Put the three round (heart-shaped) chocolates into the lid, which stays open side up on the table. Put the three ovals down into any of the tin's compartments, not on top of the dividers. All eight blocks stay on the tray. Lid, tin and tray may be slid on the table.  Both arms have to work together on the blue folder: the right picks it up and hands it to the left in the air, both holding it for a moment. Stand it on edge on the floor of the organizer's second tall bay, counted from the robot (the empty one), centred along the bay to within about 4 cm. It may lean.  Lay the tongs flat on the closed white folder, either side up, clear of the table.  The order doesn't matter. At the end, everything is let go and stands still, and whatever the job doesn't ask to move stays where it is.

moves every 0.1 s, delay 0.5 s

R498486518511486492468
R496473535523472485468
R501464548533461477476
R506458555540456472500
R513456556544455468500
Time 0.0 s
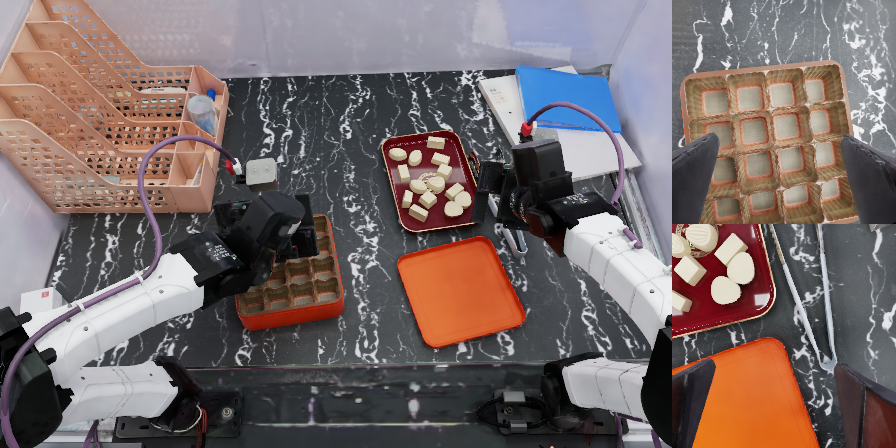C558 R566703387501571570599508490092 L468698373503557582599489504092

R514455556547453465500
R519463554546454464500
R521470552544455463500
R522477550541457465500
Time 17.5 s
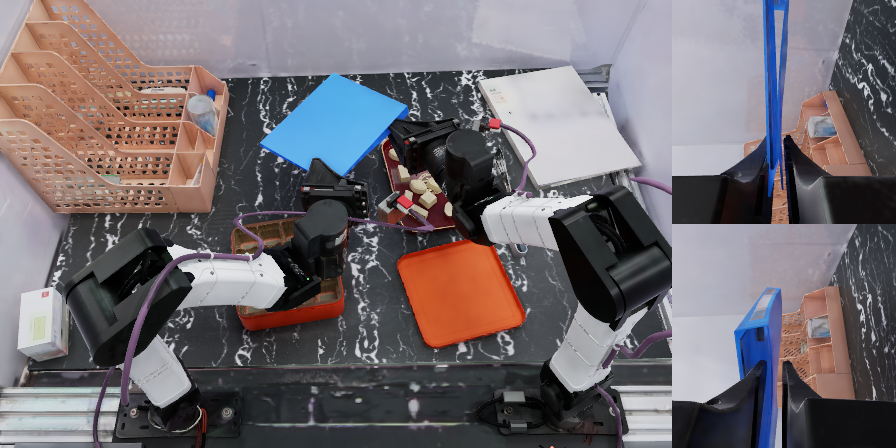C558 R516683419462510592506599492012 L486680396513506599508599493008

R524531465495497473514 L500505500
R532540473495497462514 L500505500
R544541490496496451511 L500505500
R556540504496496444500 L500505500
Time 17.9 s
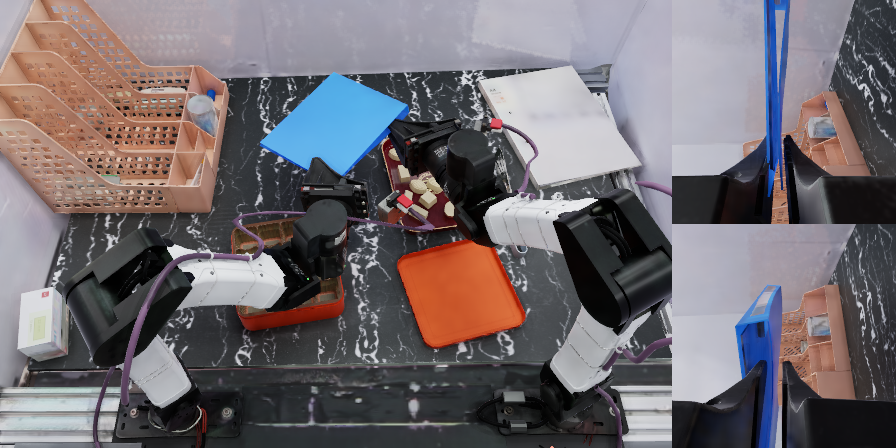C558 R517682417461511592506599491012 L486680396513505599510599493008

R565539511496494440500 L494518504490494495493
R566531512496491439500 L488532508482488487493
R569527506495486440500 L485525518480482478493
R572529500492483440500 L479515526481476472493
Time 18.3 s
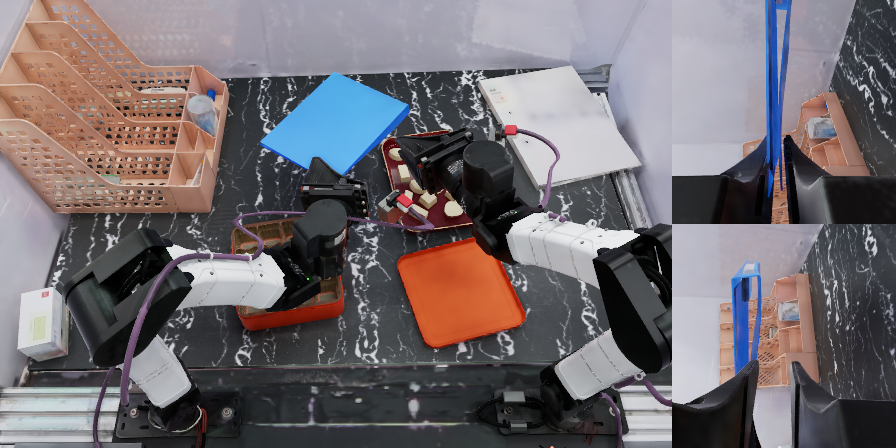C558 R521683408460518590523597491024 L486680396513505599510599494008

R574526498491482445500 L474507529484472470493
R575522498491483449500 L472508527485470470493
R566512506498487459500 L470513522486469471493
R557505514504491467500 L468514519487468472493
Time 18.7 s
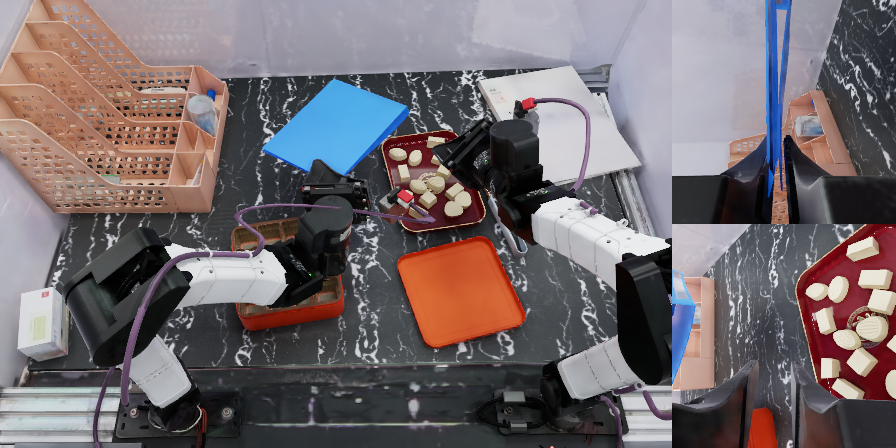C558 R542692411474541588573567491025 L486682397511511599518598487008

R538515514507494478500 L464513516490466473493
R525526512509496486500 L461510514493464473493
R513547500505498492500 L458509511496463475493
R508565488498499496500 L456508509498462476493
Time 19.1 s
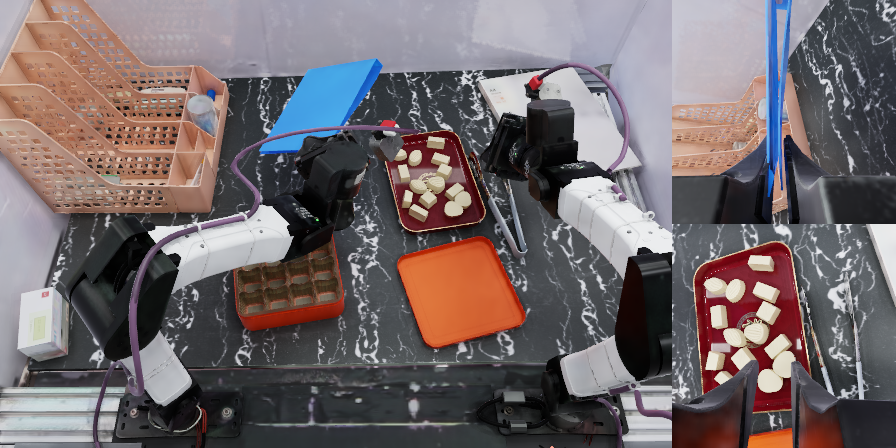C558 R564695411487556582597523500025 L482677407494521598553583485008

R505549491 L454508506500462477493
R504525500 L452507505502461478493
R504504508505502500500 L449506502504460480493
R504499509506502501500 L448506500506459482493
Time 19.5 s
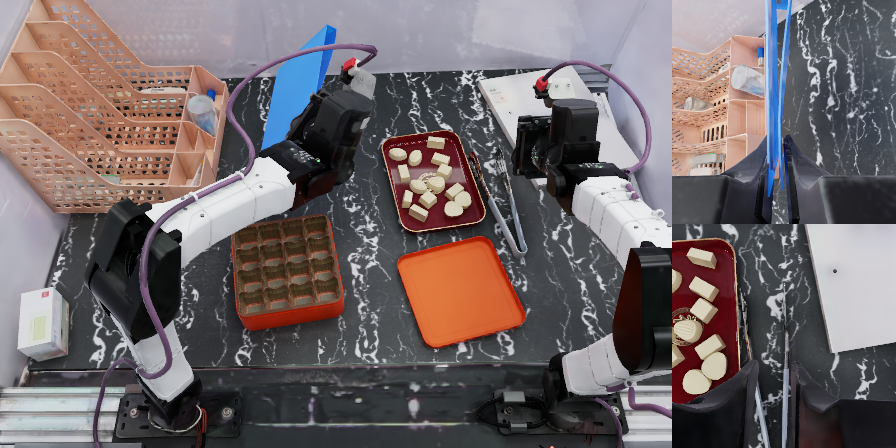C558 R576699413493554584600501508025 L475674415476532592580560500008

R504503506504502501500 L445506497508459484493
R504505504503502501500 L443506495510459486493
R503506503 L440506492512459488493
R502506501 L439504491514459490493
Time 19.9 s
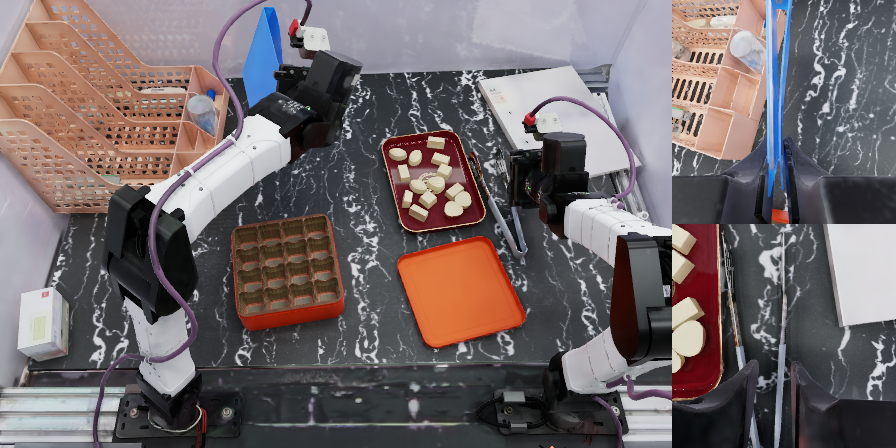C558 R577713408493559580600498510025 L466671420459539582590534529008

R501503501 L438503489514461493493
L439501489513464496493
L446502490509471500493
L454501492506477503493
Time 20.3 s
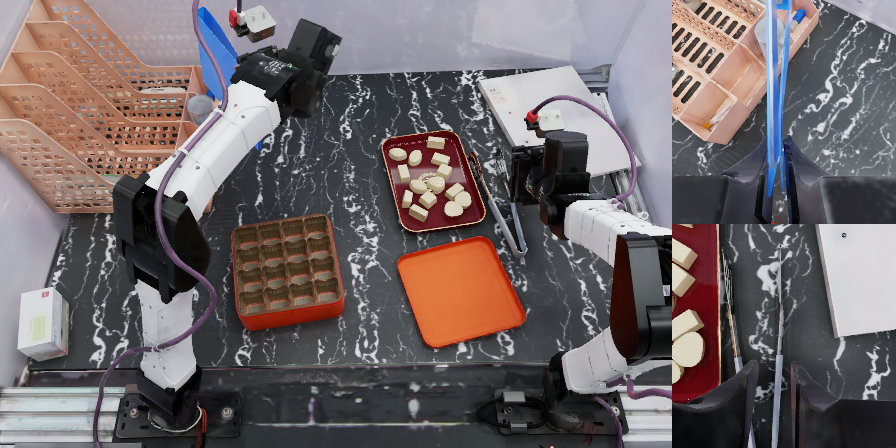C558 R577712410493556582600498509025 L454669422442543569578506562008

L468503492501485506493
R501501499 L478504492497490508493
R501502499 L484505492495494509493
L485506493494495510493
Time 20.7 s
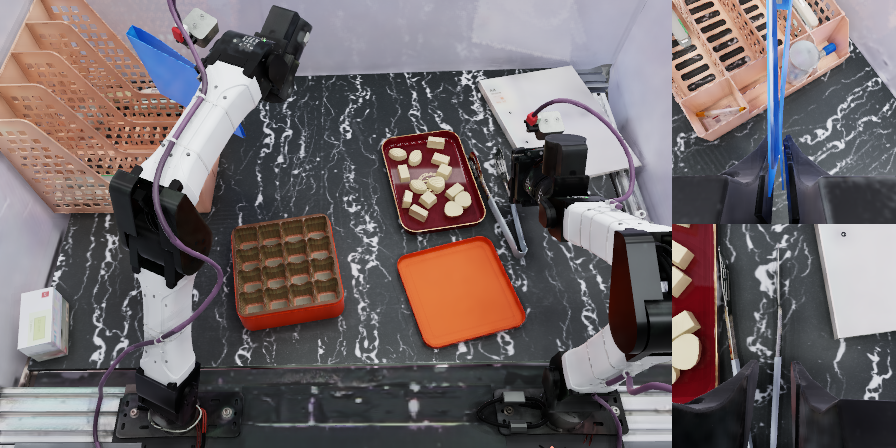C558 R577713410494555583600498509025 L440668423429545554552482584008

L485506492493496511493
L485506492493497511493
L486505493493497510493
L488503495495498508493
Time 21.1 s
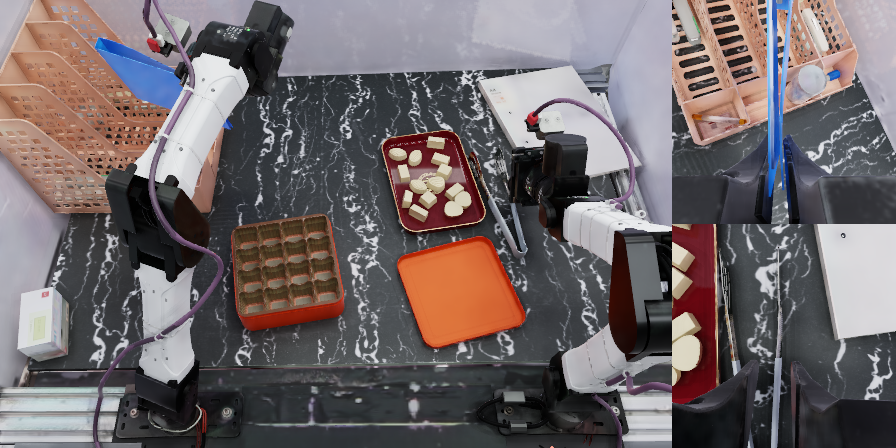C558 R577713410494555583600499509025 L434667422425545547539472588008

L490502495496498507493
L494501497497499504493
L498501498
L500502499
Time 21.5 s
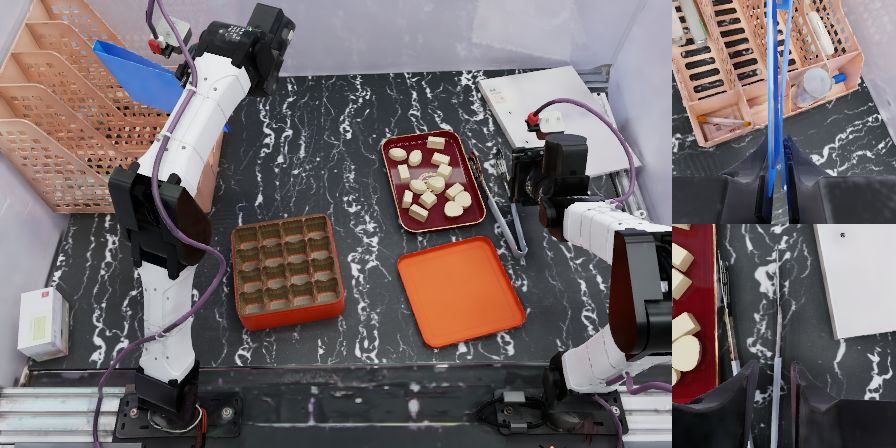C558 R577713410494555583600499508025 L433668422423544545538475589008

L501502500
hold
hold
hold
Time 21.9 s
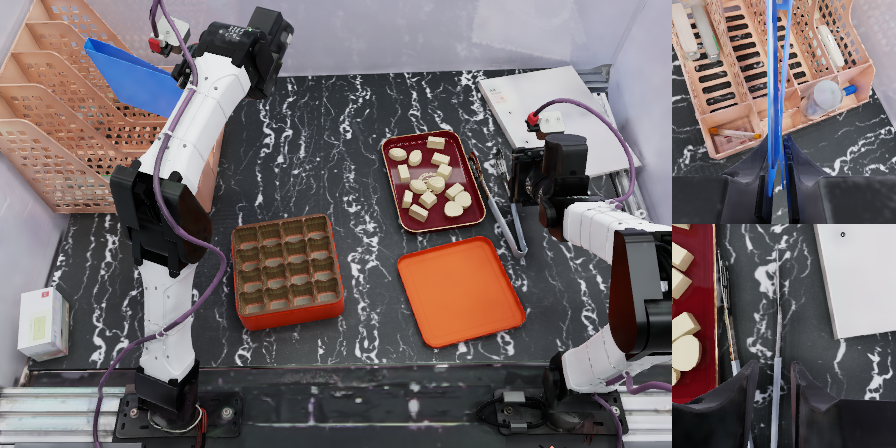C558 R577713410494555583600499508025 L430668421419540543537480591008

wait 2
L489501503499499500493
L476502505497498501493
L461503508496495501493
L453502510497493501493
R500495505506500500500 L453502512500493500493
R501490511513500500500 L457505514501493500493
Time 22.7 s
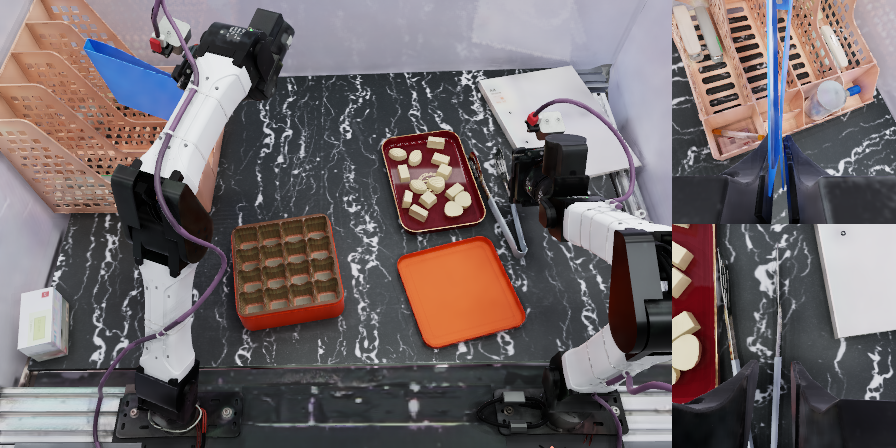C558 R577713410494556583600499508025 L430668421419540542537481591008

R502498507512501500500 L463516517502493498493
R503503504510501500500 L466526517501492496493
R502499505508501500500 L475539519500493494493
R501493507507500500500 L483548520499494493493
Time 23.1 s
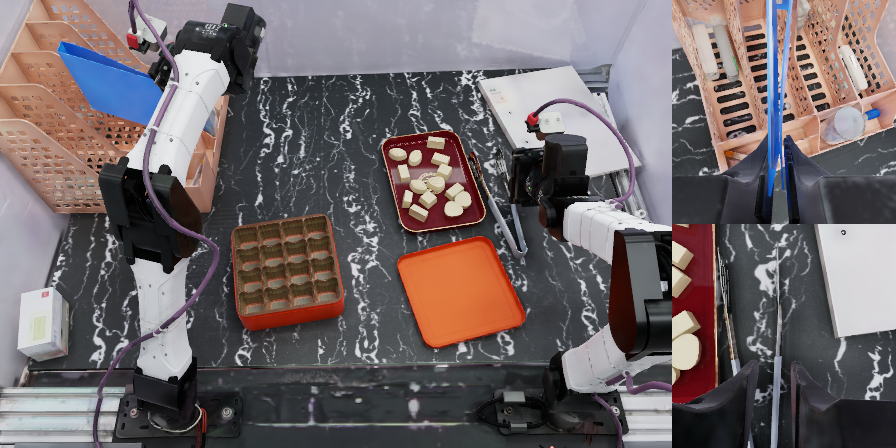C558 R577713410494556583600499508025 L417669422415540534531486594008

R501493511506500500500 L492550520500496491493
R501498512505500500500 L498549520500497491493
R500510510502500500500 L500547518500498491493
R500517509499500500500 L500547516499499491493
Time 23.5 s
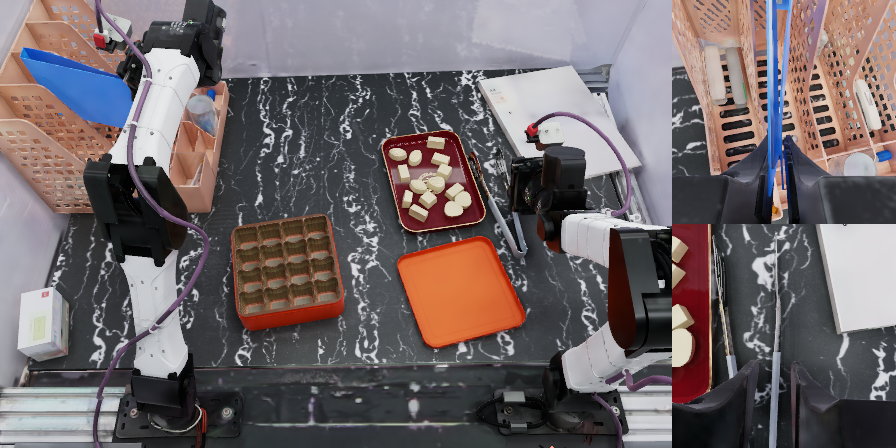C558 R578717408494553584600499508025 L403672424411539525521486597008

R500516508 L501540514500499492493
R499512507500500500500 L501534512500500492493
R499505508 L502530510500500493493
R499502507502500500500 L503528509499500494493
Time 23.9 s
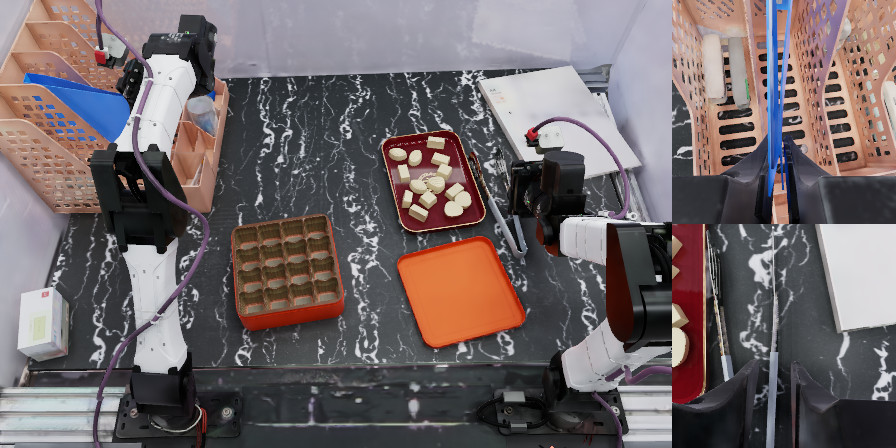C558 R578720409494553585600499508025 L398686428411543518515491598008

R499497508503500500500 L503521506499500495493
R499497506 L504516505500500495493
R499497505 L504508505502500495493
R499497504 L504504504503500495493
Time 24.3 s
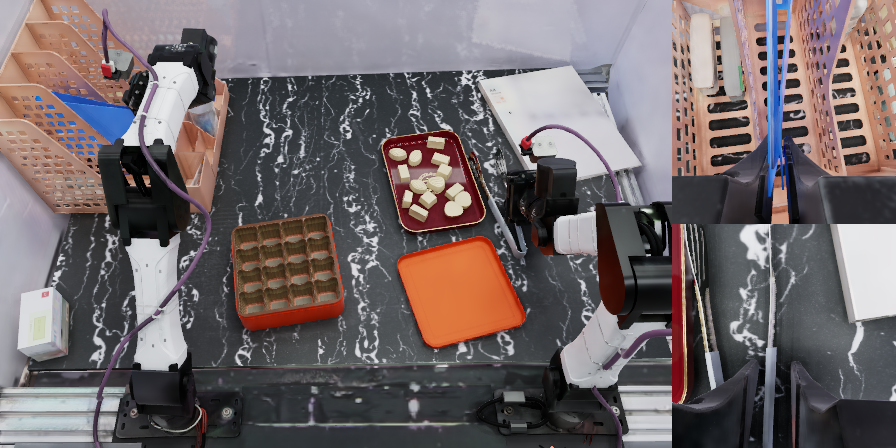C558 R578728409494558581600499508025 L397697431413546515514494599008

R499497504 L504504504503500495493
R499497504 L504504504502500495493
R499497504 L504504504502500495493
R499497504 L504504504502500495493
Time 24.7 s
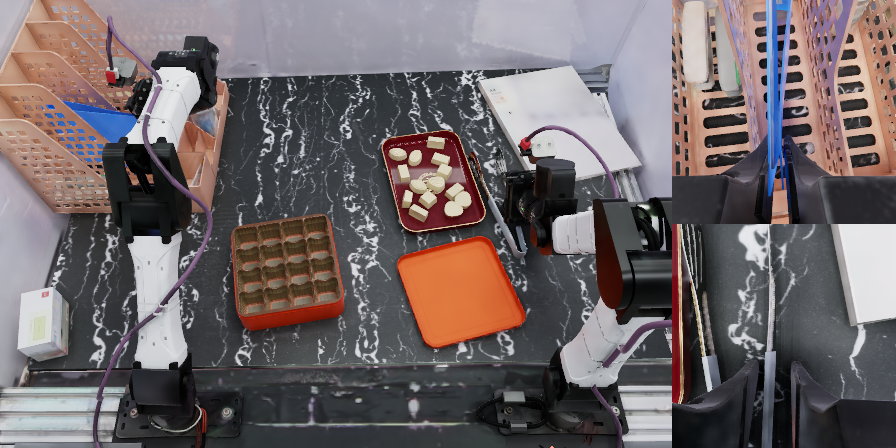C558 R578729409494557582600499508025 L397702431413548513513497599008

R500497504 L504504504502500496493
R500497503 L505503503
R501497503 L504503502
R501497503 L504503501
R501497503 L503503500
R500497502 L503503500
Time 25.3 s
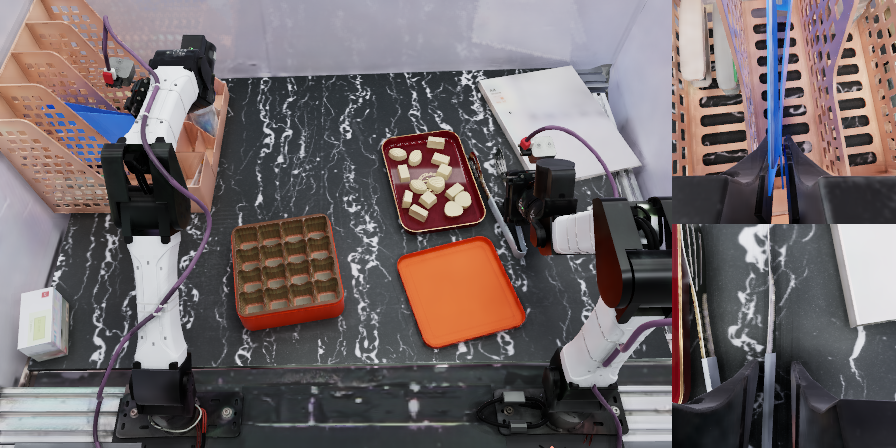C558 R578729410494557582600499507025 L396702432414549513513495599008

R500497502 L503503500
R500497501 L503503500
R500498501 L502503500
R499498501 L501503500
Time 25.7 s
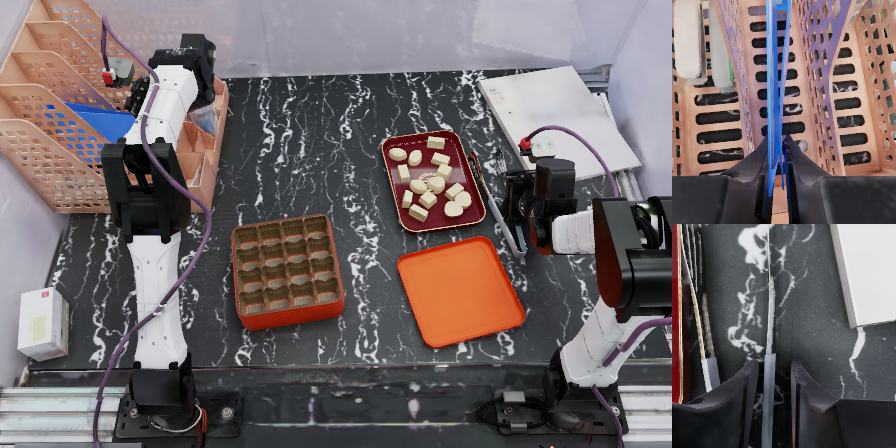C558 R578729410494557582600499507025 L397702433415550514512493599008

L501503500
L501503500
L501502500
L500502499
L500502499
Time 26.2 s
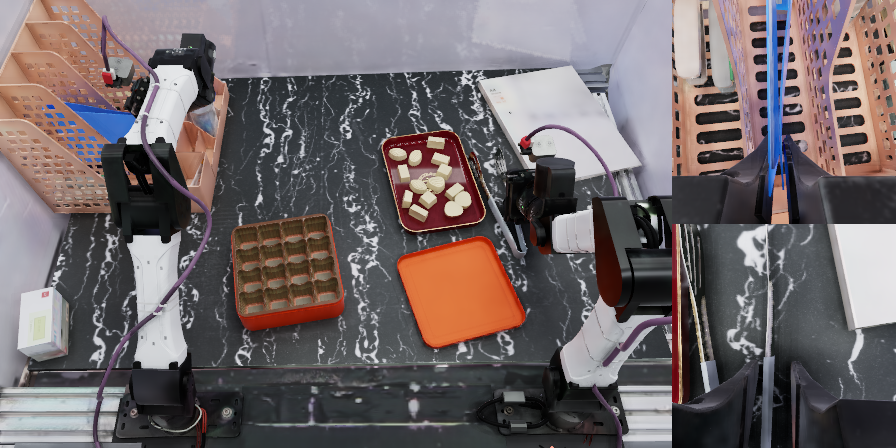C558 R579728410495557582600499507025 L397702433415550514512493599008

L500502499
L500502499
R500499500501500500475 L500502499499501500531
R500499500501500500475 L500502499499501500531
R500499500501500500484 L500502499499501500527
L497496498499500504500
L495493498500499505500
L495492498500499505500
L494493498500499504500
R500488497502499500498 L504491490498498504500
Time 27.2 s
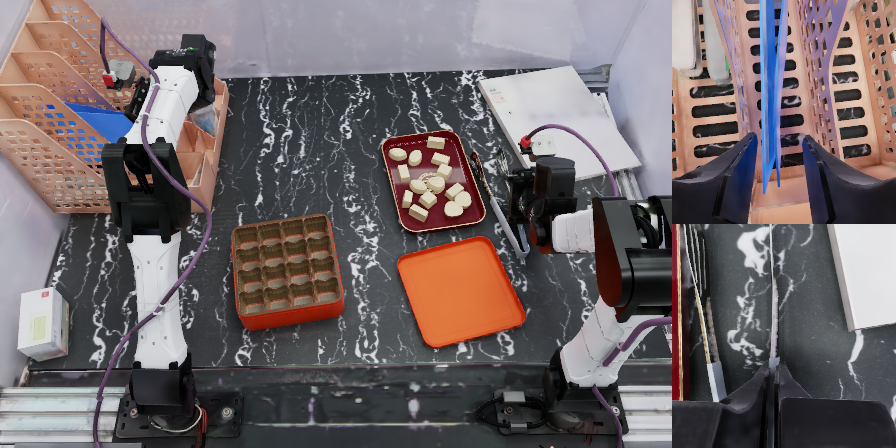C558 R579728410495557582600499507003 L398704433417554514513493599037

R499477495504499500498 L514491481496497504500
R496460496507496501498 L529491490497500500500
R492447498510492501498 L542490503499505497500
R506461514505492502498 L534480501498509492500
